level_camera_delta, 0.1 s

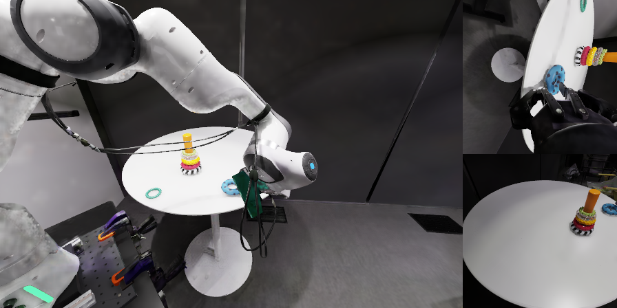R 31 460 536, -46 68 57, -42 -73 54, 38. Camera 494, 0 49 87, 100 1 0

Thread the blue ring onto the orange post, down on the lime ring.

R497514502498501497501
